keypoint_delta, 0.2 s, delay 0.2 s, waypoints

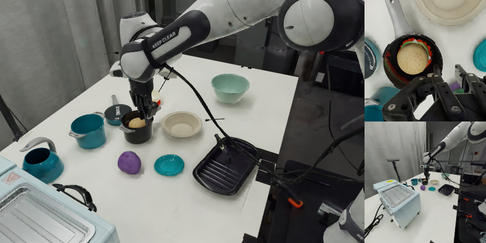R -126 561 720, 1 100 -1, 64 -1 -76, 29. Camera 682, 0 62 78, 100 0 0

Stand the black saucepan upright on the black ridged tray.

R500521501495500504501500498
